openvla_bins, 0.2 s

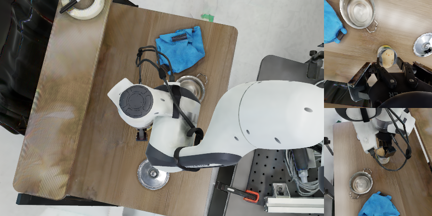R -56 31 1105, 0 13 99, 2 99 -13, 52. Camera 1175, 0 -13 -99

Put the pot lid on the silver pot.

130 128 126 128 128 128 176
